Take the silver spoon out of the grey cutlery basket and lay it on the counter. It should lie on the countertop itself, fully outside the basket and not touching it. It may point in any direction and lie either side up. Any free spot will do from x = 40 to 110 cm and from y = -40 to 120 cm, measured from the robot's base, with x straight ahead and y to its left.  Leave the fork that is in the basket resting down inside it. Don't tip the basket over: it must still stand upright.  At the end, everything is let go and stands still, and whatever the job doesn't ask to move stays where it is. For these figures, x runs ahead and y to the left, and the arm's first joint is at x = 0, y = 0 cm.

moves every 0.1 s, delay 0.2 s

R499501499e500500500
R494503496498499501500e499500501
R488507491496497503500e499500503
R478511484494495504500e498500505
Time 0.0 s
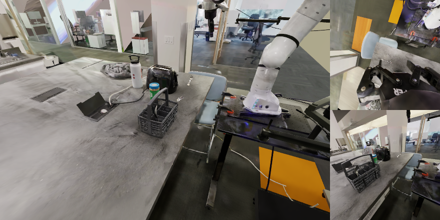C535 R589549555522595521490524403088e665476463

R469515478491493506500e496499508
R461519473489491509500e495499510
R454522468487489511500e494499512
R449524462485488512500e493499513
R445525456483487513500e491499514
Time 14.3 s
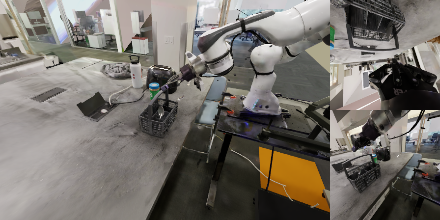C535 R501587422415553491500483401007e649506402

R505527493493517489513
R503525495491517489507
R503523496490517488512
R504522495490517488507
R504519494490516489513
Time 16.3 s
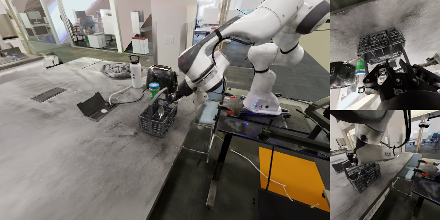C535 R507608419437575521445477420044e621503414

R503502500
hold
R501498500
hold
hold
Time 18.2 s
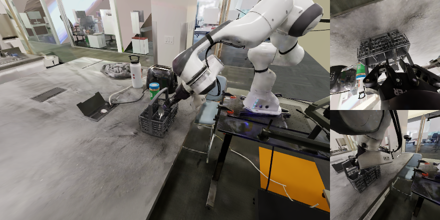C535 R505615421441578521443478421044e615506415

R483512496e487511500
R484511497
R485510497
R484510497
R484511497
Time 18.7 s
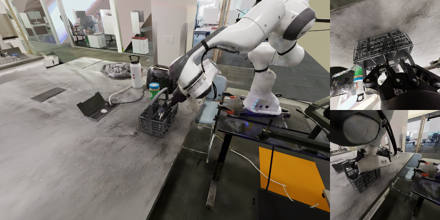C535 R502619422441578521443478421044e612509415

R484512497
R485511497
R487509497
R488507496
R489506496
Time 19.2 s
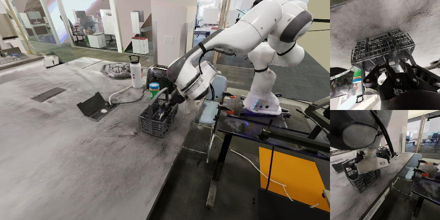C535 R500621422441578521443478421044e610510415

R490505495
R490505495
R492505496
R495504498
R497502500
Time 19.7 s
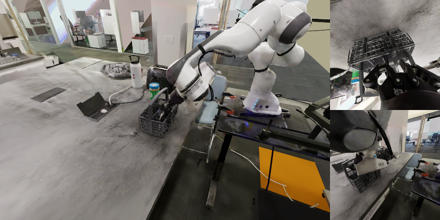C535 R498622421440577520444477420044e609512415

hold
hold
R500498500
hold
hold
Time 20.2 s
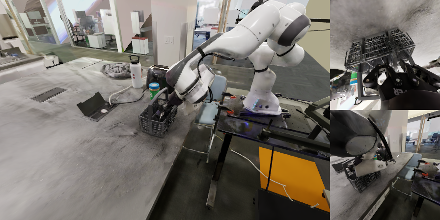C535 R497623421439577520444477421044e609513414

R502499500
R502499500
R502499500
R502499500
R502499500
R502499500499500499460
R502499500499500499460
R502499500499500499460
R501498500500500500469
R501498500500499500478
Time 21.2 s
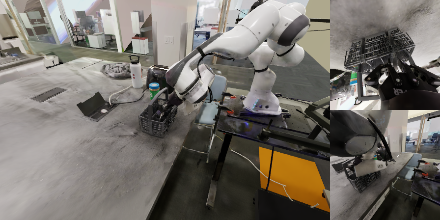C535 R497623421440577520444476421027e608513414

R502499500500499500487
R502499500500499499490
R502500500500499500490
R501500500500499500490
hold
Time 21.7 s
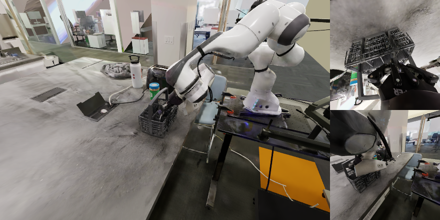C535 R497623421440577520444476421011e608513415

hold
hold
hold
hold
hold
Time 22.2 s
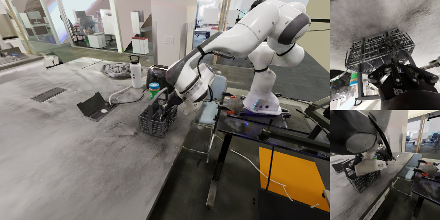C535 R497623421440577519444476421011e609512415

hold
hold
hold
hold
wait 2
R502492501502501503490
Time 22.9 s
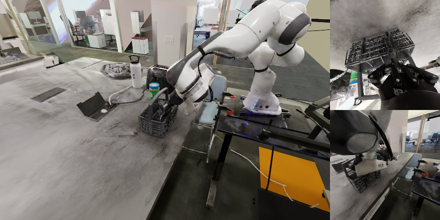C535 R498623421439577519444476420011e610512414

R505483501503501505490
R507477500503501507490
R510475498503501509490
R510472499503501508490
R509469500503501507490
R506463502502501505490
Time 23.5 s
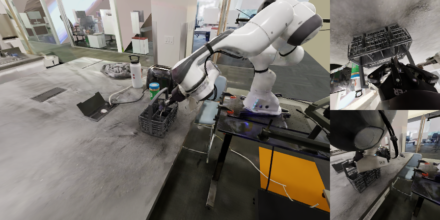C535 R499615422434572522446476419011e616510410

R503457504500501504490
R502450506
R503444506
R505441505
R505440503
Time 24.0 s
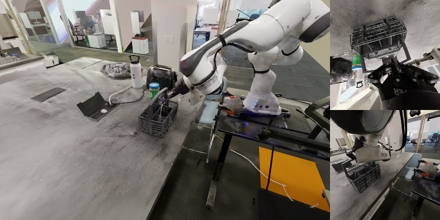C535 R500602423430567524448475418011e625506409

R504456502
R503472501
R502486500
R502494499
R502497499502501498490
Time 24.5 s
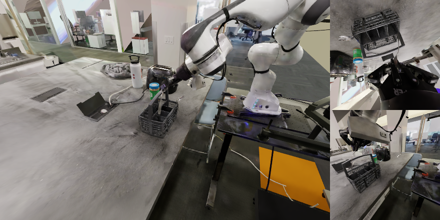C535 R501586424429567522448472419011e626496419

R501497499503501499490
R499495499e498502499
R497493499
R497494499
R498497500
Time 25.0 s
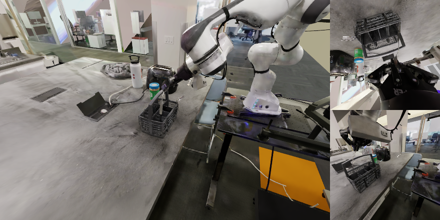C535 R502586424431568524447474419011e626496420

hold
hold
hold
hold
hold
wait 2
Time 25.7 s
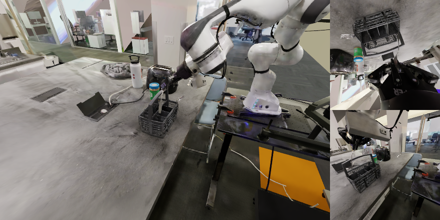C535 R502585424430567524447474419011e626496420

hold
hold
hold
hold
hold
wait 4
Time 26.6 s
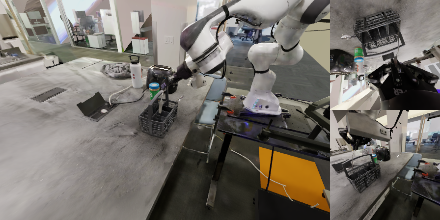C535 R502585424431568524447475419011e626496420

hold
hold
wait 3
R497496495492501502490
R496492489484503505490
R493488488477504507490
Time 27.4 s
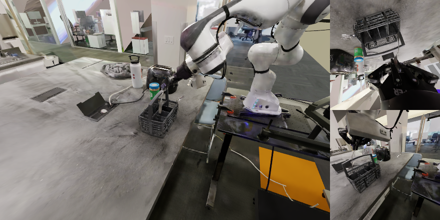C535 R502585424430567524447474419011e626496419

R494486488474505507490
R497489494472506506490
R498491499471507506490
R497493506471508505490
R497495510471508505490
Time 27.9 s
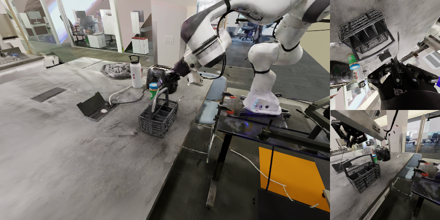C535 R496580421424564513446451431011e629494420

R497498516471509504490
R496500521471510503490
R496503527471510502490
R496505532471511502490
R496508538471511502490e496485530
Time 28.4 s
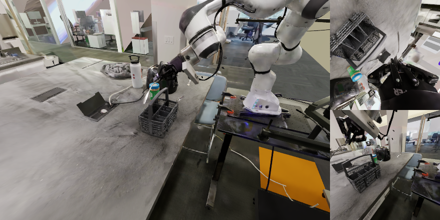C535 R492577427420560503445428457011e631491424

R497510542472512501490e495486531
R501510529478508500490
R504514528480507499490
R505515529479507498490
R505514526481506498490
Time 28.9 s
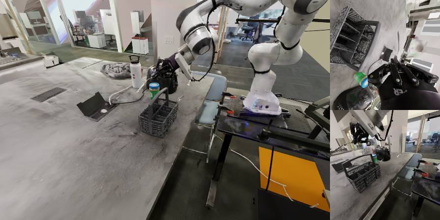C535 R488579442417556500444418488011e628488430

R506517529480507498490e494490529
R508519530479507498490e495490530
R510520526480506497490
R513524526480506496490
R515525527479506495490
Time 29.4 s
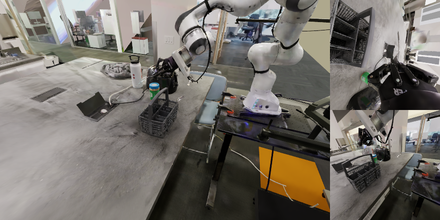C535 R488584456417556499444418510011e625487435

R515524525480506496490
R518526524479506495490
R520527523479506495490
R522528521480506494490
R524529520480506494490
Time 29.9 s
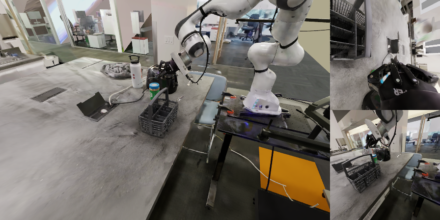C535 R491593470419559498444424532011e621486441

R526530518480506493490
R527531516480506493490
R530532515480507492490
R531534513480507491490
R532535512480507491490
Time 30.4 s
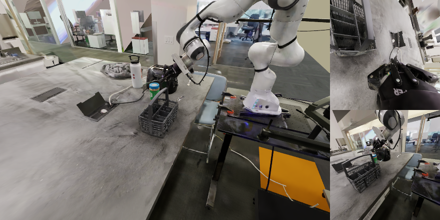C535 R498604481423563495443435551011e618487446

R533537511481506490490
R534539510482506489490
R535540509482507489490
R526531503486505491490
R527532502486505491490
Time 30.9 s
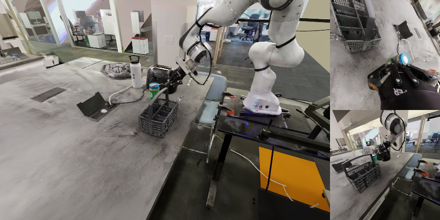C535 R508616489428569490444452568011e614488450

R530534501485505490490
R534538503484505488490
R529531501487504490490
R530532501487505490490
R532534499486505489490
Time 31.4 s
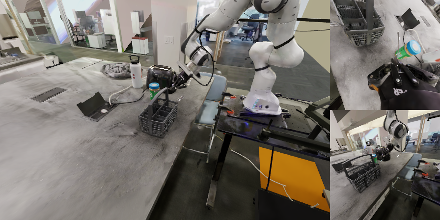C535 R517626494434574485446467577011e610490451

R537538499484506487490
R531531498486505489490
R530530497487505489490
R528528495488504490490
R528527493488504490490
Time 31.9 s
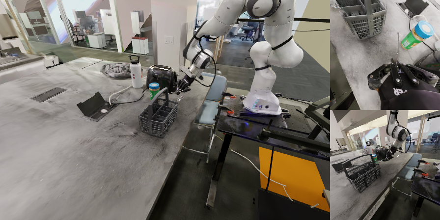C535 R527637497441578481448481584011e605494452

R526525493489503491490
R524521493490503492490
R521518493491503492490
R519515492491502493490
R515511491492502494490
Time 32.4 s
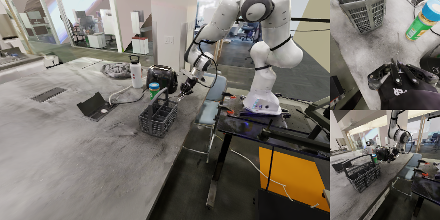C535 R533644498446581477451491587011e601497452

R512511491493501496490
R510512491494501496490
R509513490494501497490
R508515491494501497490
R506512492495501497490
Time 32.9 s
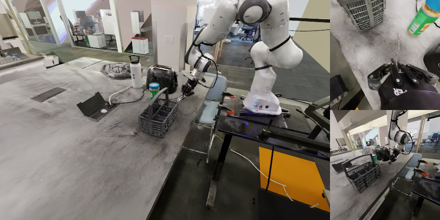C535 R536647498448582476452495587011e599499453

R505509493495501498490
R503506493495502498490
R503505493495502498490
R503504493495502498490
R503504493495502498490
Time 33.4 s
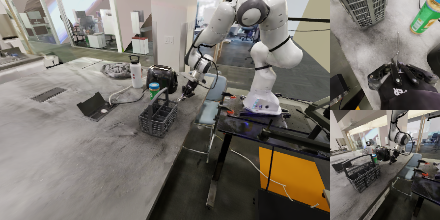C535 R537649498449582475451496587011e597500452

R503504494496501499490
R503502496497501499490
R502501498
R502500499
R502499499
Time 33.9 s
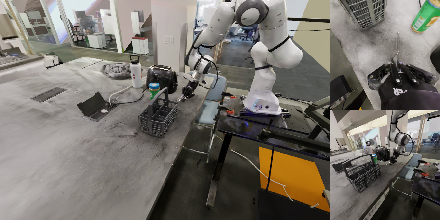C535 R537651496449582473453500588011e597500453

hold
hold
hold
hold
R500499500500500500540
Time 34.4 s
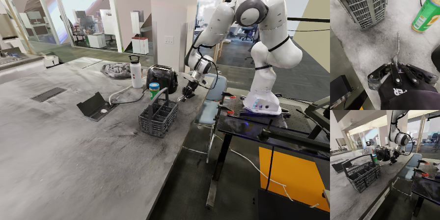C535 R538651496450582472453501588011e597500454

R500499500500500500540
R500499500500500500540
R500499500500500500540
R500499500500500500540
R500499500500500500537
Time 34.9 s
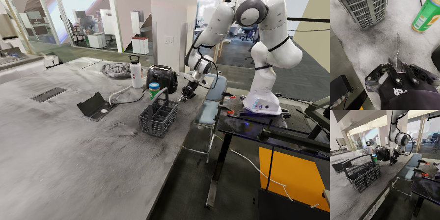C535 R538651496450582472453501588034e597500454

R500499500500500500528
R500499500500500500519
R499499500500500500511
hold
hold
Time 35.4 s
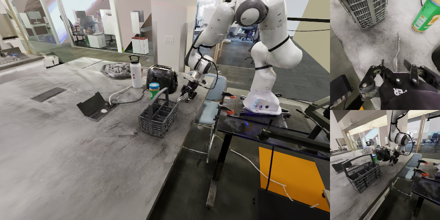C535 R538651496450582472452501588074e597500454

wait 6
R501487500
R501475500
R501453500
R502437498
R504425495
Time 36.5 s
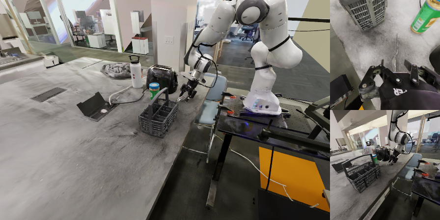C535 R537647497451582472452501588075e600498455

R505420491
R506441489499501503500
R506463488498501503500
R508485490
R508497494
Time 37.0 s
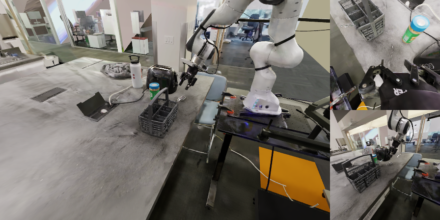C535 R536624498451583473452500588075e620483462

R506502497
R504503498
R502502499
hold
hold
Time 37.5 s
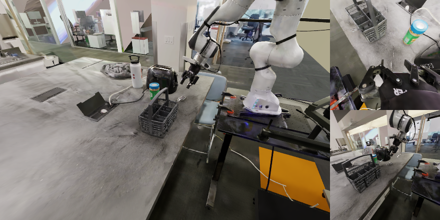C535 R538622496450582472452501588075e626480466

R500499502
hold
hold
hold
hold
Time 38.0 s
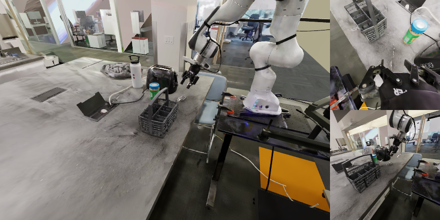C535 R538622496450582473452500588075e626481465

hold
R499514498
R500529496
R499530496
R500542498
R498549499
R496541503
R494543504
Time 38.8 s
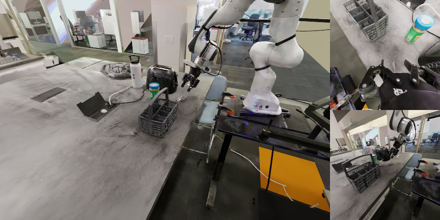C535 R539628494450582472454502589075e620483462

R493544504
R493541503
R494539503
R494532503
R493526502
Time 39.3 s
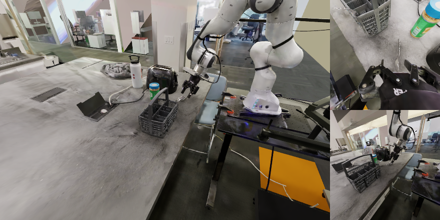C535 R540640492451582472453502588075e609490455

R495519498
R498514495
R500510491500499503500
R503509489
R506508486
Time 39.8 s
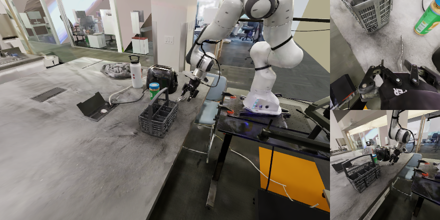C535 R540645491452583473453502588075e604495451

R508506484
R507503485
R505499487
R503488491
R502478495501500503500
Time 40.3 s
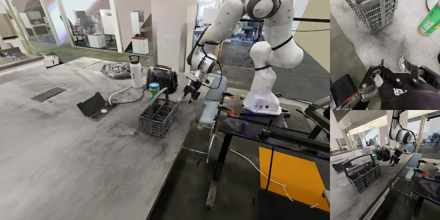C535 R542646486452583472453502588075e605494450

R501462497
R502449498
R502443497
R502441495498500502500
R503457493497500502500
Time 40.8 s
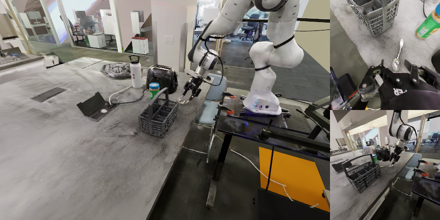C535 R542637486452584474452499588075e614488454

R503473492497500502500
R504488493497500502500
R505497496
R503501498
R502502500
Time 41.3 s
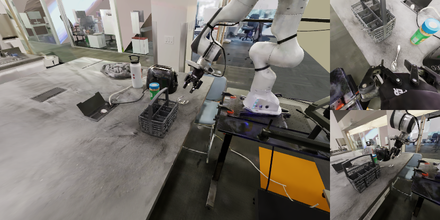C535 R542624485449582472452500588075e629479466

hold
hold
hold
hold
hold
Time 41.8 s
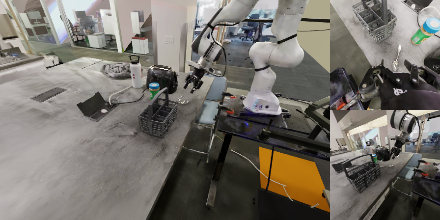C535 R543624484450582472452501588075e630479466

hold
hold
hold
hold
hold
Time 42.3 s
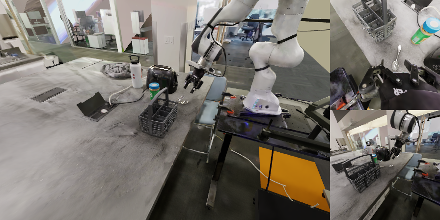C535 R543624484450582472452501588075e630479466

hold
hold
hold
hold
hold
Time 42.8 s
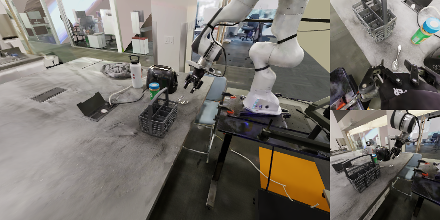C535 R543624484450582472452501588075e630479466

done
